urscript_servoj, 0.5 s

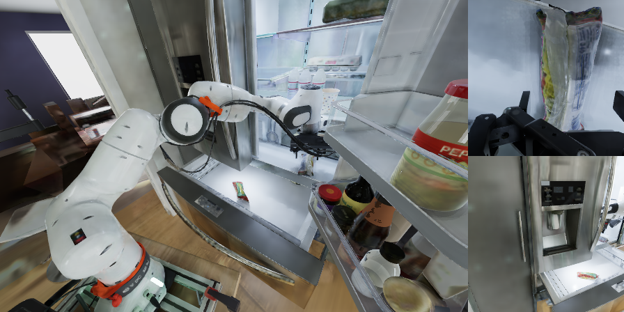R joints -19 52 -31 -65 29 121 -47, 636 -497 48, 15 -9 -98, 8 99 -8, 88. Camera -74 -431 535, 76 34 -56, 34 -93 -10
servoj([-0.3357, 0.9087, -0.5348, -1.1422, 0.5141, 2.1055, -0.8169])
rq_move(2)

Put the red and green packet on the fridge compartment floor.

servoj([-0.2849, 0.6535, -0.5014, -1.4444, 0.5184, 2.0938, -0.9909])
rq_move(0)
